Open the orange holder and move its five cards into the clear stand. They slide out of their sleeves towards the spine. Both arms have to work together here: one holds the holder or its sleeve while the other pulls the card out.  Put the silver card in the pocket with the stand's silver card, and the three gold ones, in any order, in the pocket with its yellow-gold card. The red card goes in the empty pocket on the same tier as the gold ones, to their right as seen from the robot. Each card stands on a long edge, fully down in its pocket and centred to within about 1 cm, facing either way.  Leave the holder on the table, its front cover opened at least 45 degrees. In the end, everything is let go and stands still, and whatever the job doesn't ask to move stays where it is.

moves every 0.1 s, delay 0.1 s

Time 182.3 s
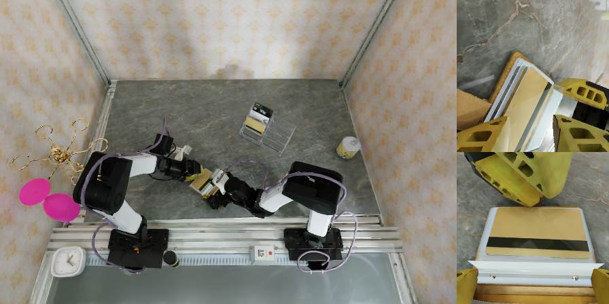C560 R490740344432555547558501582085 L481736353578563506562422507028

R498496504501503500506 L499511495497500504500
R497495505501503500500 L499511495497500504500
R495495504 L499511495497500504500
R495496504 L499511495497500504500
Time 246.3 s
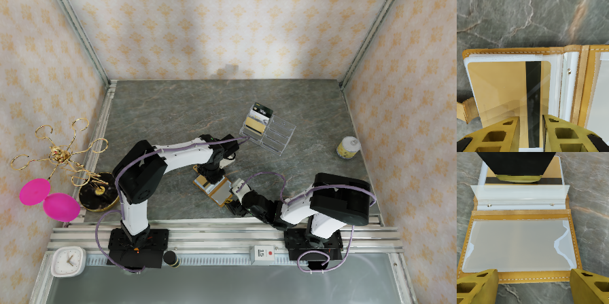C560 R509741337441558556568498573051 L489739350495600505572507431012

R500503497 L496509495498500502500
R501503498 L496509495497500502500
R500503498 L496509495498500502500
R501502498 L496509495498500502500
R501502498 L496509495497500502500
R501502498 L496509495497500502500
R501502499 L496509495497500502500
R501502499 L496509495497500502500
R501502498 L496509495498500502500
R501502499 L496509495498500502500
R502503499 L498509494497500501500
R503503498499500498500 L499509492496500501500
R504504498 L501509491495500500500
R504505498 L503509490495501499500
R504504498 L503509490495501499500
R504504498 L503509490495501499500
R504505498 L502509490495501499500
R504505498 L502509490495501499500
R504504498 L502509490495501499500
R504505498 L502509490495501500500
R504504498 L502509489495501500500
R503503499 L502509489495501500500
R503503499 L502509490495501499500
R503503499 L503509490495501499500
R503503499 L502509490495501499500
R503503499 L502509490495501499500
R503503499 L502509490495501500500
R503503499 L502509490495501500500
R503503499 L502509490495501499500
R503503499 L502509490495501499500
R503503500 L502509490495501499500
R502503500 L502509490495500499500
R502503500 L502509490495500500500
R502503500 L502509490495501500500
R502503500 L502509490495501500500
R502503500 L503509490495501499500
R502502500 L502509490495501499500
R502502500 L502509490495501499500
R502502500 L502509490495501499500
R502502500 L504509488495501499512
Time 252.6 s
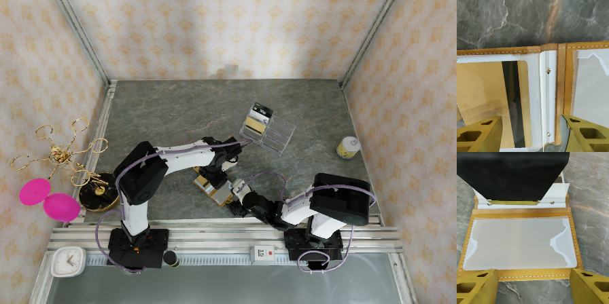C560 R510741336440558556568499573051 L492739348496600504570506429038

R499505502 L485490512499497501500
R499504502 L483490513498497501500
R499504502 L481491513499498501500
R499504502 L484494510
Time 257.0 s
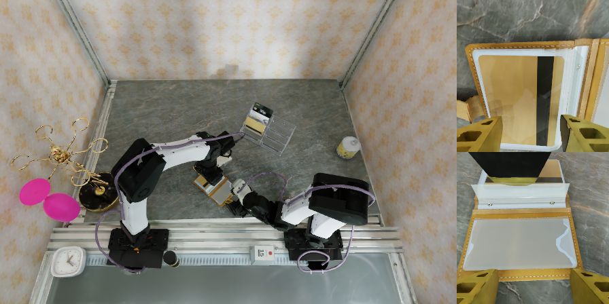C560 R510741336440557556568500573051 L488739350497600500572502431038

R499504502 L498494503
R499504502 L498495503
R499504502 L501496503
R499505502 L504496502
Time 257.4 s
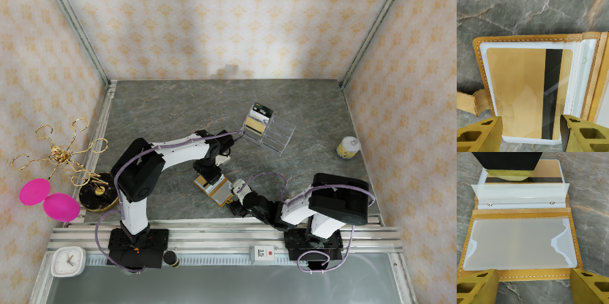C560 R510741336440557556568500573051 L486738351495600499573503431038

R499505502 L504497502
R499504502 L504497502
R499504502 L504497501
R499504502 L504498501
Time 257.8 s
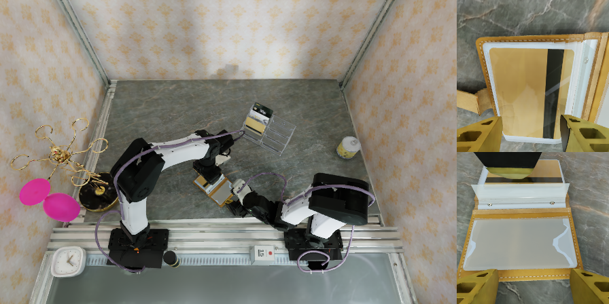C560 R510741336440557556568500573051 L486738351495600500573504431038

R499505502 L503499501
R499504502 L503500501
R499504502 L502500501
R499504502 L502500501
R500505502 L502500502
R499505502 L502500502
R499505502 L502500501
R499505502
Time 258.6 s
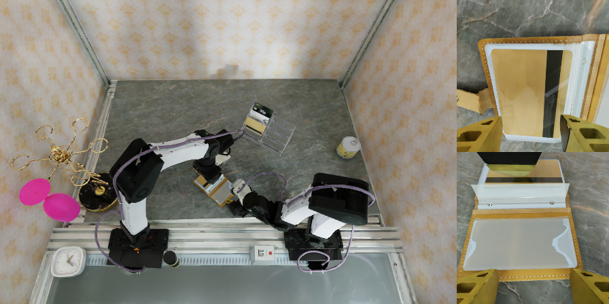C560 R510741336440557556568500573051 L486738351496600501573504431038

R499504502
R499504502
R499504502
R499504502 L500502500
R499504502 L500503500
R499505502 L500504500
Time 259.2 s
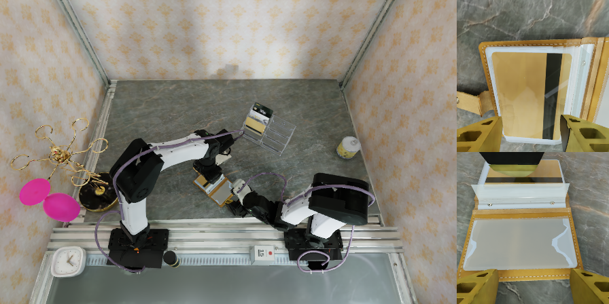C560 R510741336440557556568500573051 L487738352496600501573504431038

R499505502 L499505499
R499505502 L499507499
R499504502 L498508498
R499504502 L497509497
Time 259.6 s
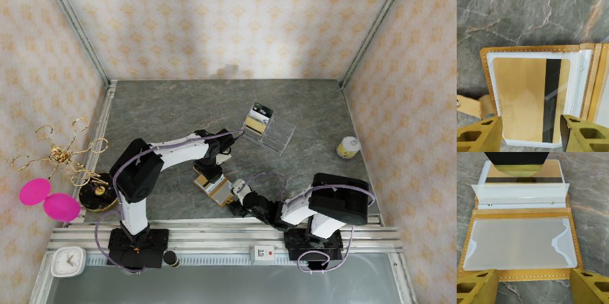C560 R510741336440557556568500573051 L487738352497600502573504431038

R499504502 L496510496
R499504502 L495511494497500502500
R499505502 L495513492496500503500
R499505502 L494515489495500503500
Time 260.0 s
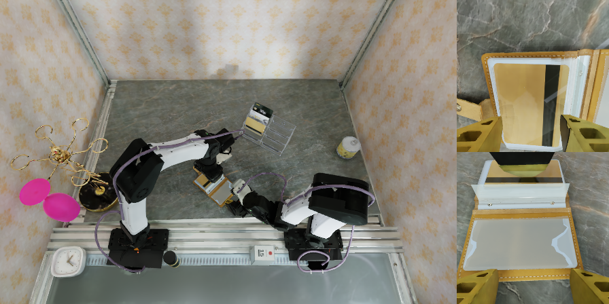C560 R510741336440557556568500573051 L488738353498600503573503432038

R499505502 L494517487494500503500
R499504502 L494518486493501503500
R499504502 L494517486493501503500
R499504502 L494517486493501503500
R499505502 L494517487494500504500
R499505502 L494517487494500503500
R499504502 L494517487494500503500
R499504502 L494517487494500504500
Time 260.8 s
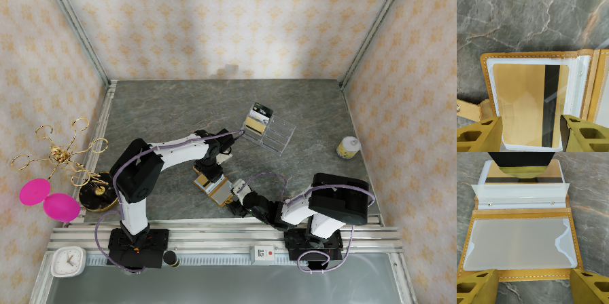C560 R510741336440557556568500573051 L488738353498600503573503431038

R499504502 L495514489494500503500
R499505502 L496512490495500503500
R500505502 L496511491495500503500
R499505502 L496511491495500503500
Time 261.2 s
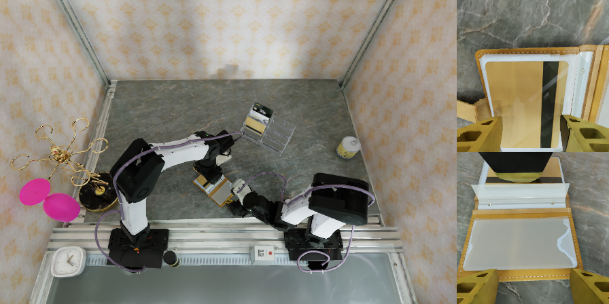C560 R510741336440557556568500573051 L487739352498600502573503431038

R499504502 L496511491495500503500
R499504502 L496511491495500503500
R499504502 L496511491495500503500
R500505502 L496511491495500503500
R500505502 L496511491495500503500
R500505502 L496511491495500503500
R500505502 L496511491495500502500
R500505502 L496511491495500502500
R500505502 L498511489495500503511
R500506502 L500511487495500503511
R500506502499500497500 L502511485494500502507
R500505502 L504510484494500501500
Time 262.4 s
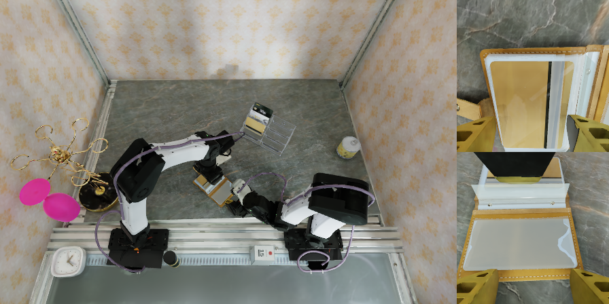C560 R510741336440557556568500573051 L487739353496600504573506431048

R500505502 L504510484493500501500
R500507501499500497500 L503510484493500500500
R500507501499500497500 L503510484493500500500
R500507502499500497500 L503510484493501500500
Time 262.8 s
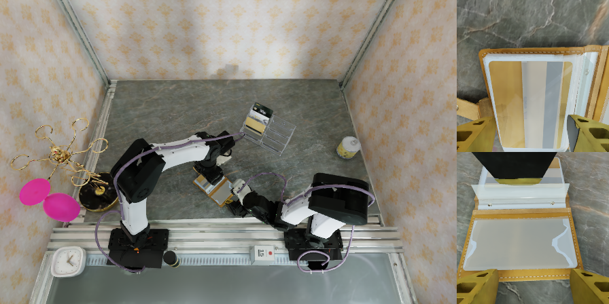C560 R510741336440557556568500573051 L487739352496600504573506432049

R500506502499500497500 L503510484493501500500
R500506502499500497500 L503510485493500500500
R500506502499500497500 L503510485493500500500
R500507501499500497500 L501508489495500501500
R500507501499500497500 L501508489494500500500
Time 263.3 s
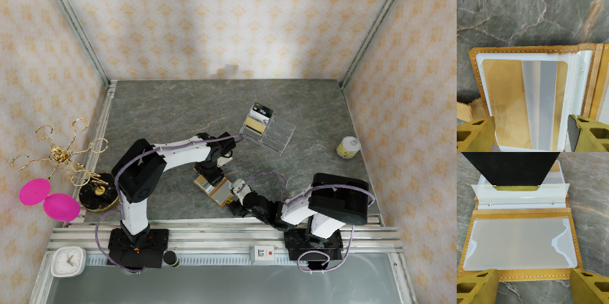C560 R510741336440557556568500573051 L488740351496600503572505431050

R500507502499500497500 L501507489494500500500
R500506502499500497500 L501507489494500500500
R500506502499500497500 L501507489494500500500
R500506502499500497500 L501507489494500500500
R500507501499500497500 L501507489494500500500
R500507501499500497500 L501507489494500500500
R500507502499500497500 L501507489494500500500
R500506502499500497500 L501508489494500500500
R500501501500500499540 L501508489494500500500
R501496500500500500540 L501507489494500500500
R500500500500500500525 L500500500500500500500
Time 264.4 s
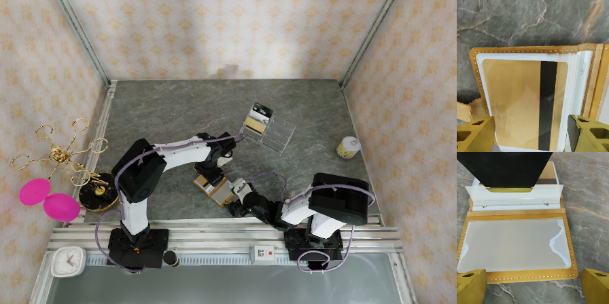C560 R511741338442557559570498571078 L488740351495600503573506431050

R500500500500500500500
hold
hold
hold
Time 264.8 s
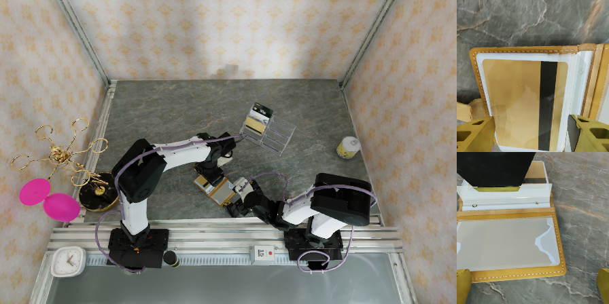C560 R512741338443557560571497570092 L488740351495600503573506431050

R498498501
R498495503
R498492504
R498490505
R497487507 L500499500
R494483509501500501500 L500497500
R490478510501500502500 L500493499
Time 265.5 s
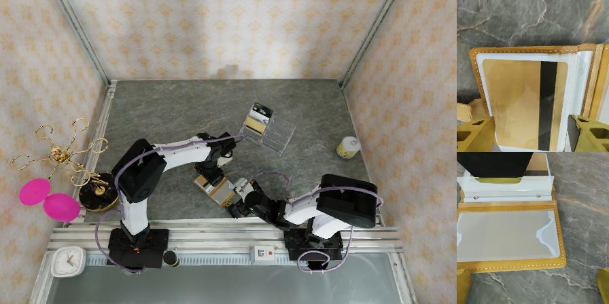C560 R513741337444560557570497572092 L488740351495600503573506431050

R488474512500501501500 L500488499
R484470513500501502500 L500483500
R481466514500501503500 L500477500
R480467515502501506500 L500477500
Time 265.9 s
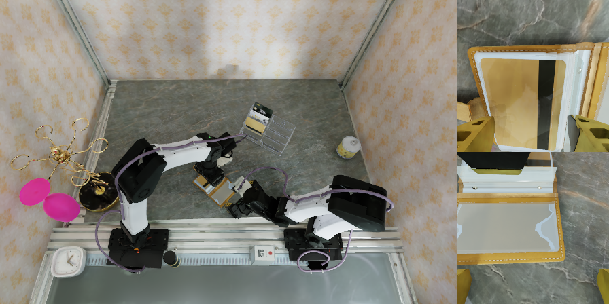C560 R514741336448568552568496573092 L488740350495600502572505431050

R481468515504502508500 L499479505
R480467516506502511500 L499481509504499500500
R479466516507502512500 L499481511505499500500
R479466517507503513500 L500481512505499499500
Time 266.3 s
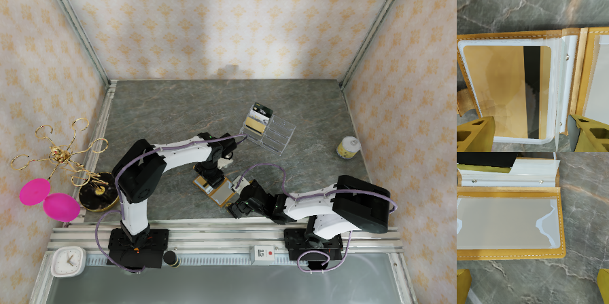C560 R515741336451572549567495574092 L488739348495600498572502430050

R478466517508503513500 L500481513505499499500
R479468516507503513500 L499483512505499499500
R479468516507503513500 L498487508504499500500
R480470515507503513500 L496491505504499500500
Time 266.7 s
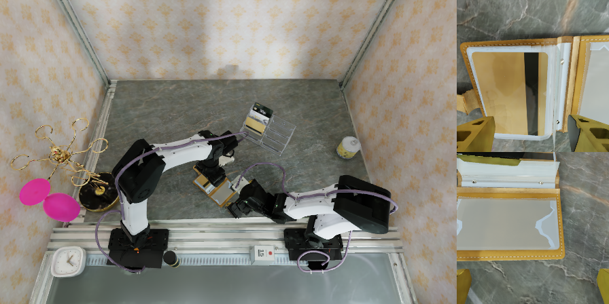C560 R514740337451572549567495574092 L489736349496600499572502430050

R483475512506502511500 L497492505504499500500
R487481509505502509500 L498494505503499500500
R490485507504501508500 L498498503
R491488505503501507500 L499501502
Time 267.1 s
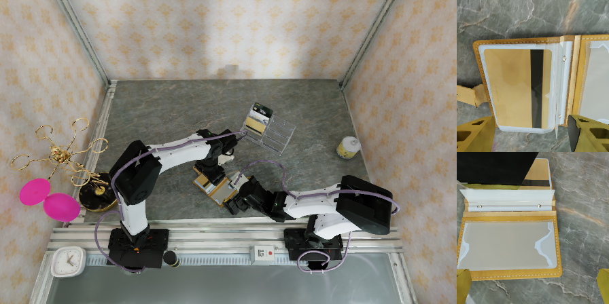C560 R512736339448568552568496573092 L489734350496600502572504430050

R493491503502500505500 L500501502
R496495502501500503500
R498498500
hold
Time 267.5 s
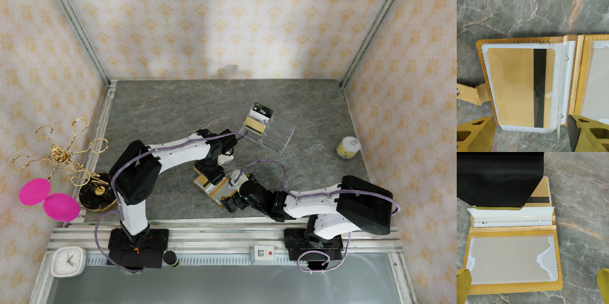C560 R510733340445564554569498572092 L488734350495600502572505431050

hold
hold
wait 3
L499499501496497494478
L498496503493493488478
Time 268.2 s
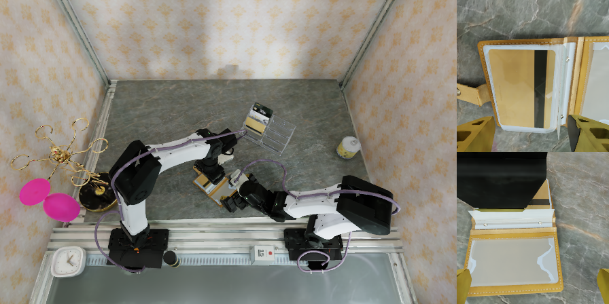C560 R509733340445563554569498572092 L488734351496600503572505431044

L498493504490491482488
L501491501489491478500
R500501500 L505490497489492475500
R499501500 L508491495489492474500
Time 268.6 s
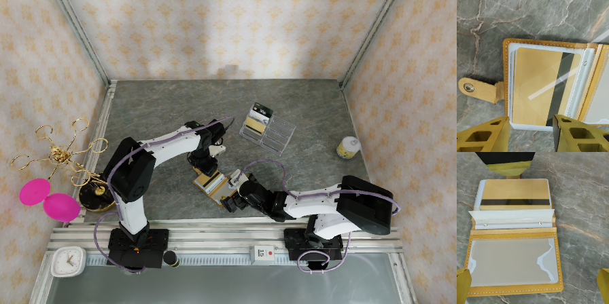C560 R509733340445563554569498572092 L484732354508600495581491442028

R495500502499500498500 L510493496489493474500
R490499504498500498500 L511495496489493474500
R485498507496499496500 L512495497490494474500
R484504508494499493500 L512495497491494474500
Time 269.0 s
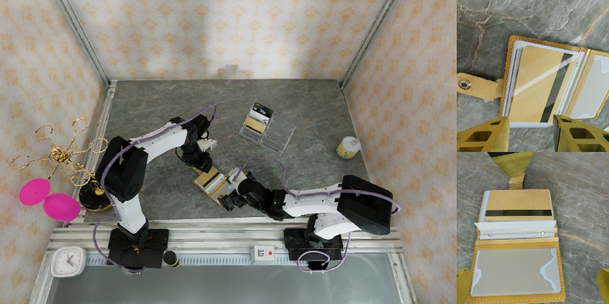C560 R506730341443561555569499572092 L483732355528595486584469456028

R485510507492498491500 L513494497492494474500
R485513505491497490500 L513494498493494474500
R488516502491497490500 L513495498493494474500
R490517501491497490500 L512495499493493474500
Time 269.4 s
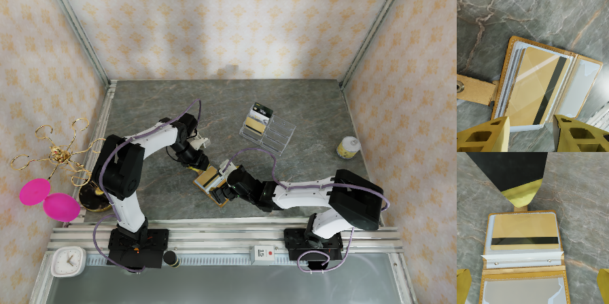C560 R499727346445564553569500572092 L483732355547587482581450469028

R493520499492497490500 L512496499493493475500
R495521499492497491500 L512498498493493476500
R497523498493497491500 L512501498493494478500
R498523498493498492500 L512503497493495480500
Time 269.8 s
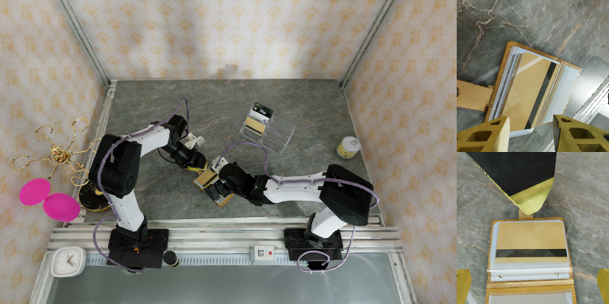C560 R495727347447569550569501573092 L483732356563576482573435480028

R498522498494498493500 L511504497494496482500
R499522498495498494500 L510504496495498486500
R499522498495498494500 L509502495497500489500
R498522498495498494500 L508501495498501492500
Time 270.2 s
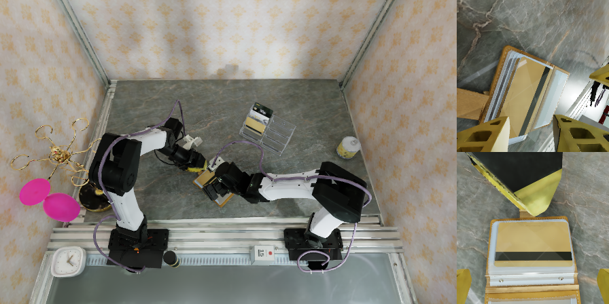C560 R493730348449571548568500573092 L484732357572568483566426487028

R498519498496498495500 L507502494498501493500
R500516497496498496500 L506503494498501494500
R502514497496498496500 L505503494497501495500
R502514497496498496500 L504501496498501496500
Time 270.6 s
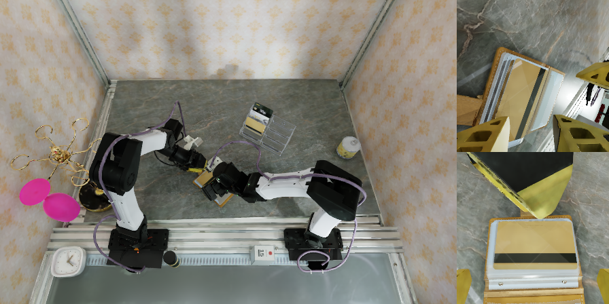C560 R492732348449573547568500573092 L485732356574565482563424487028

R502514497497498496500 L503500498
R502514496497498496500
R503513496497498496500
R502508497498499497500
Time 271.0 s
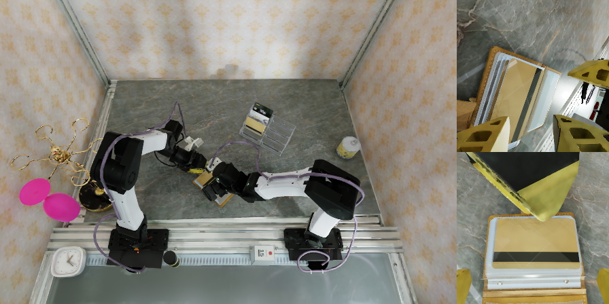C560 R492734348450574545568501574092 L486732356576562482561421488028

R502504499
hold
hold
hold
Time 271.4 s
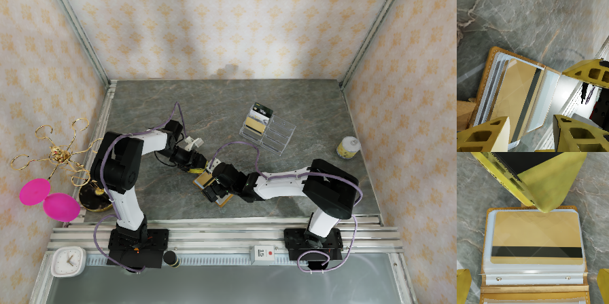C560 R493735347451576544567500574092 L486732356576562482561421488028

R500502501 L499503499
R500505501 L499505499
R499506502 L499507500
R499506502 L499507501
R498504502 L499506502
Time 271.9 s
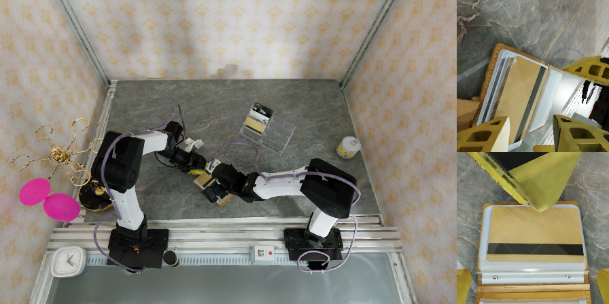C560 R493737347453577543567500574092 L486734355576562481561422489028

R497502502501499503500 L500505502
R496501502502499503500 L500504502
R497502502502499503500 L500504502
R498503501 L499504501
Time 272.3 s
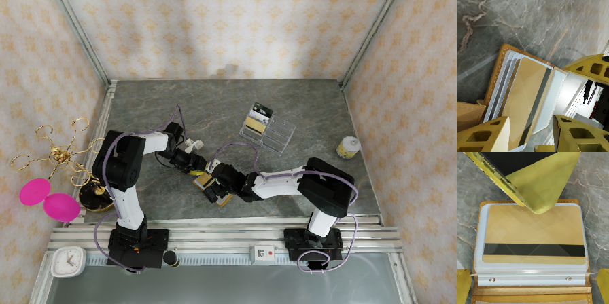C560 R493738348453577543567500574092 L485735355576562481561422489028

R499503500 L498506500501500502500
R500503500 L497508499501501503500
R500504500 L496510497500501505500
R501504500 L496510497500501505500
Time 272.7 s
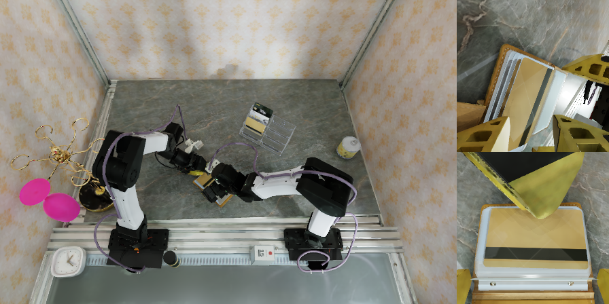C560 R492738348452576543566500575092 L485735355576562481561421489027

R502504499 L495510498500500504500
R502503499 L495510500501500504500
R502503499 L495510499501500504500
R502503499 L496510498500500504500
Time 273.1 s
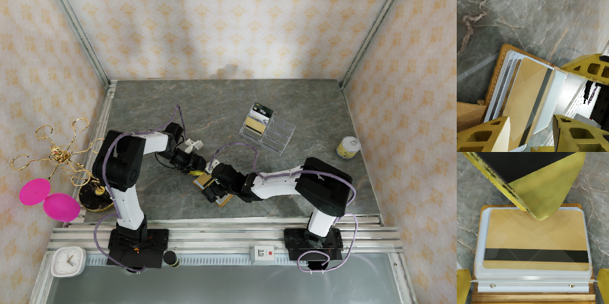C560 R492739348451576543566500575092 L485735355576562481561421489027

R502502499 L495510498500500504500
L495509498500500504500
L495509498500500505500
L496509498500500504500
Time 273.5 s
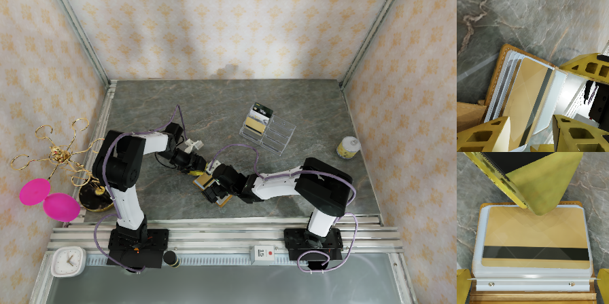C560 R492739348451575544566500575092 L485736355576562481561421489027

L495509498500500504500
L495509499500500504500
L495509498500500504500
L496509498500500504500
R500500500 L496510498500500504500
R499500500 L495510497499500505500
R499500501 L495511497499500505500
R498499501 L495511496498500505500
R497499502 L495511497499500505500
R497499502 L495511497499500505500
R496499502 L495511497499500505500
R496498502 L495511497499500505500
R496498503 L495511497499500505500
R496498503 L495511497499500505500
R495497503 L495511497499500505500
R495497502 L495511497499500505500
R495497502 L495511498499500505500
R495497502 L495511497499500505500
